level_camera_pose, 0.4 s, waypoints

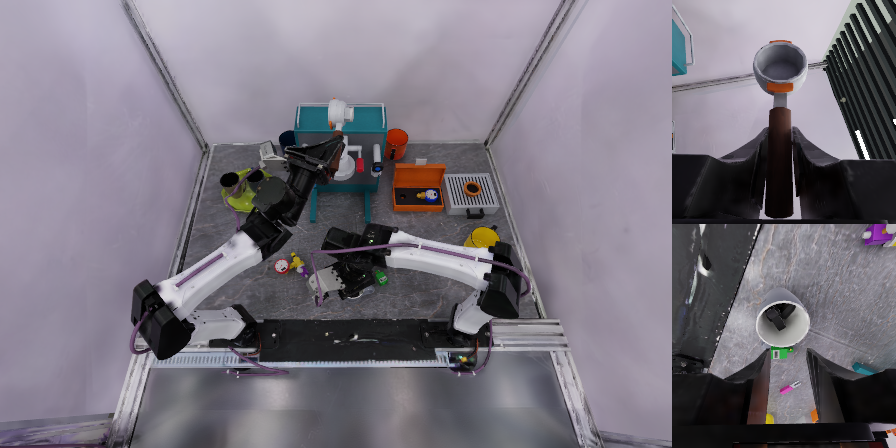R 38 812 290, -25 97 -6, -51 -8 85, 39. L -5 501 486, 40 -27 88, -10 -96 -25, 22. Camera 951, -1 87 50, 100 1 0
R510703323475597494449492585039 L499625371540473588490404475022

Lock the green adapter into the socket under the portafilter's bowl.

R524701329481598507509494599040 L499625371540474588490404476000
